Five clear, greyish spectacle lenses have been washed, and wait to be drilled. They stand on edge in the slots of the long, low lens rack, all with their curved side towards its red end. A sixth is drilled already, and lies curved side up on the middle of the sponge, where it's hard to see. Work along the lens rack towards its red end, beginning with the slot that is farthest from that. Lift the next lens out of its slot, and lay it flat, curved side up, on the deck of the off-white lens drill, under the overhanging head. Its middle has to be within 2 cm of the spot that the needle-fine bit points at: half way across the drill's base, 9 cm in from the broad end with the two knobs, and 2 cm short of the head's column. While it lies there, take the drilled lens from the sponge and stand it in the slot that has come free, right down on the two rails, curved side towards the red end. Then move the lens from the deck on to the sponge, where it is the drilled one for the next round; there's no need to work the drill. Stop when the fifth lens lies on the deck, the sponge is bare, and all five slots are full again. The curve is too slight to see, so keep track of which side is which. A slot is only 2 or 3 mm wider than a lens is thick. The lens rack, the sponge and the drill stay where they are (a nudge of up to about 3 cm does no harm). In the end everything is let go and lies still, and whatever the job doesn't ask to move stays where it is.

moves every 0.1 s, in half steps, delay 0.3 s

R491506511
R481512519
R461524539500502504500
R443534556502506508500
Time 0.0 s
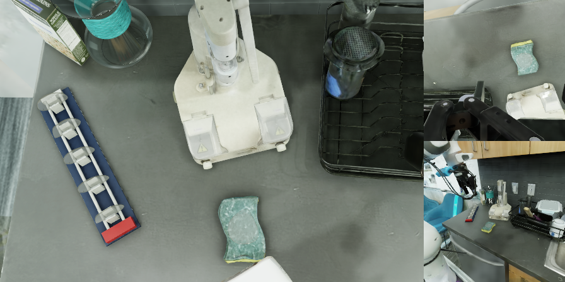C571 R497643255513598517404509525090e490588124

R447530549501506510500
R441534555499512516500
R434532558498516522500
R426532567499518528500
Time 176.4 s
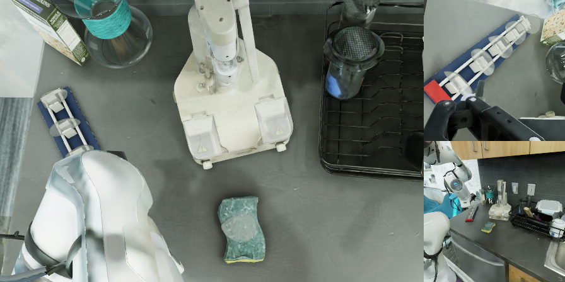C571 R437685302457567561531448580087e493571192

R444548535481544530500
R451558532481544530500
R461566532482544529500
R473572530482544529500
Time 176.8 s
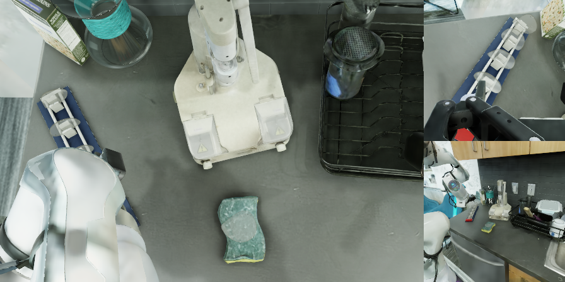C571 R429687304458567562555464576087e484573194

R483576530483544530500e419534534
R490582527483542530500
R493584526484538528500
R494570525488530519500
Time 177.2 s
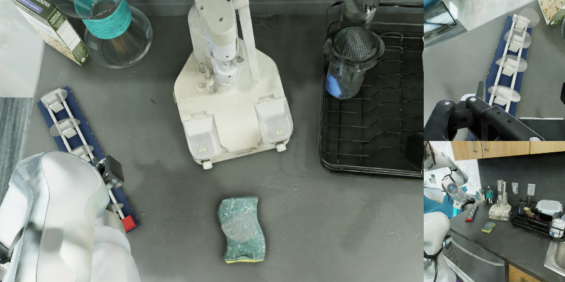C571 R425694305460567563574483565087e476575196

R491568521492522512500e424536518
R490562520496516507500e421536511
R488560519498512506500
R489550517501508503500
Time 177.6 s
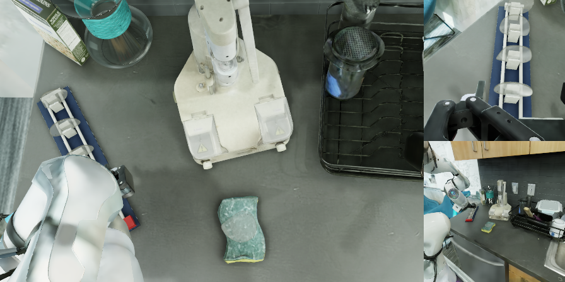C571 R426702306462567563584497554087e471578199

R492546516
R494542517e432532499
R495540518e429534495
R495540516
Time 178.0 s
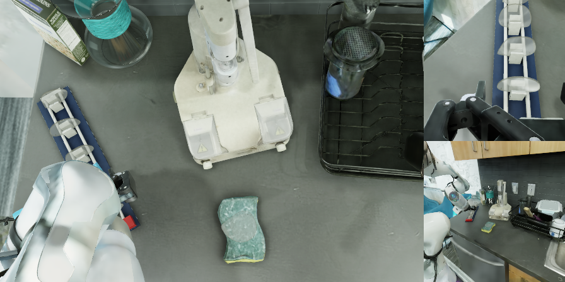C571 R425707306462568563586500551087e466580200

R492542512
R495542511
R499534513
R499528516e449528494
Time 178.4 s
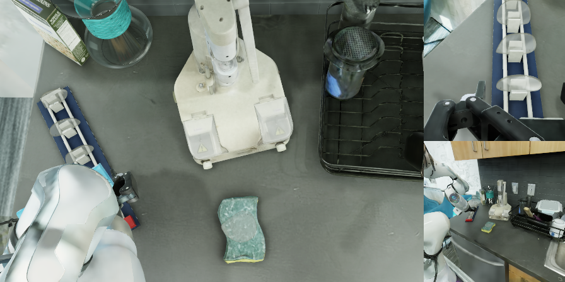C571 R425709306462567564587501550087e462581199

R497522515e452526493
R497520512
R495520511
R495520511
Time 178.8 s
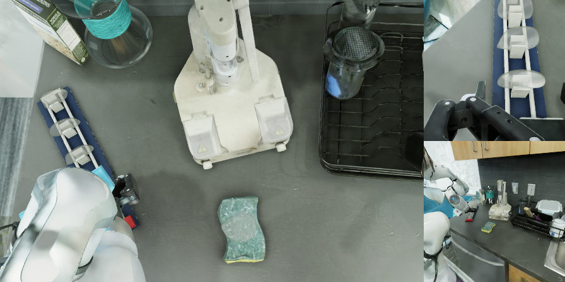C571 R425711307463567564587501549087e459583199

R499520509
R502518508
R501512506
R500504507
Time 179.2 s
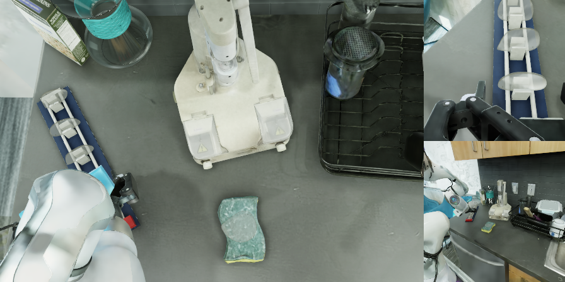C571 R424712307462567565587501550087e457584199

R498496506
R500492504
R500494500
R502496497
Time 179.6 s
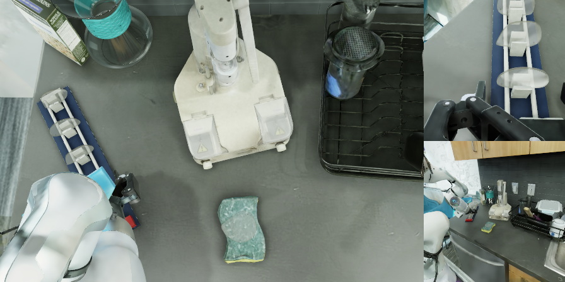C571 R424714308463567565587499550087e454586199

R502496497
R502498497
R502498497
R502498497
R502498497
R500496496
R500496496
R499496497
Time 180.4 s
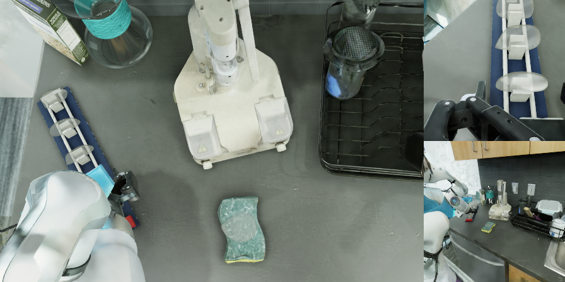C571 R424714308464567565587499550087e454586199

R499496497
R499496497
hold
hold
hold
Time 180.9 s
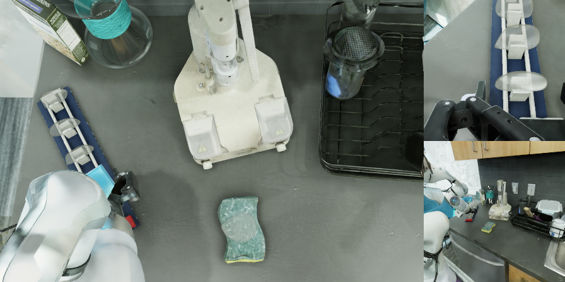C571 R425714308464567565587499549087e454586199

R502504497
R502504497
R499504497
hold
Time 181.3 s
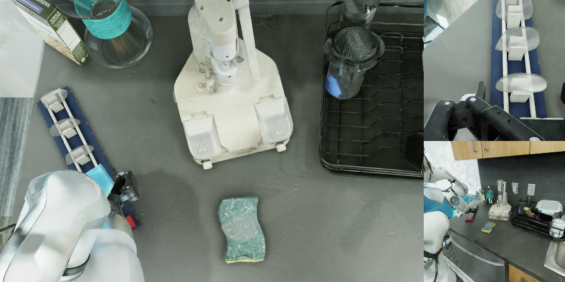C571 R425713308464567565587500549087e454586198

hold
hold
hold
hold
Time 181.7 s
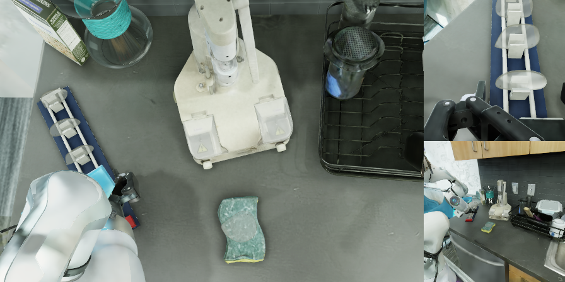C571 R425714308464567565587500549087e454586199

R499498502500498500467
R499498502500498500467
R499498502500500500460
R499498502500500500460e486504489
R499498502500500500460e482506484
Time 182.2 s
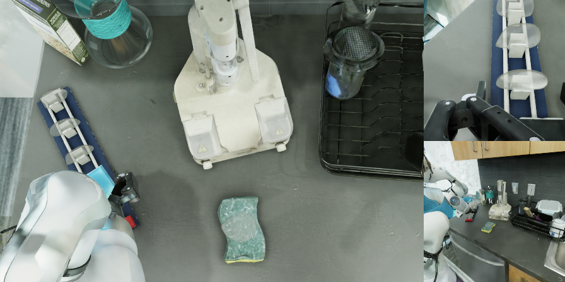C571 R425714308463567564587499550070e454585199

R499498502500502500460
R500488500500502500460
R500478500
R506452502500496496490
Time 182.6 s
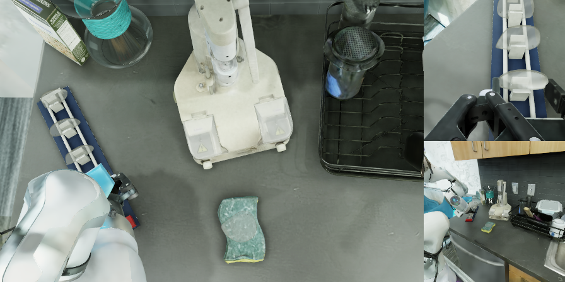C571 R425713308463567564586500550057e455585198

R509428504500492493490e550466482
R525426506501482487490e568460491
R534436510502472482490
R541456507502464478490
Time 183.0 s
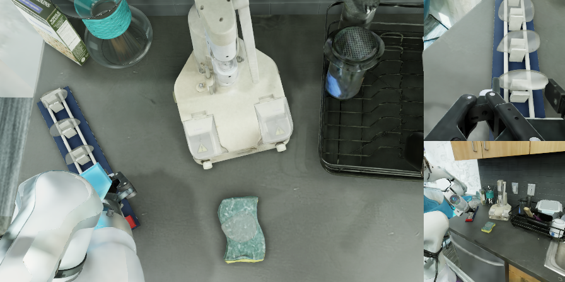C571 R425710308463568563585497553057e456584197

R546472506503460476490
R543484504505458474490
R534488503505456474490
R529490502506456475490
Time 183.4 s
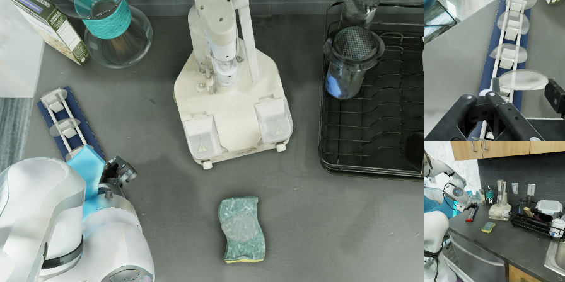C571 R430702310460571558573487567057e464580196

R527490503506456475490
R528488504508456477490
R531486508508454477490
R536486511510454478490
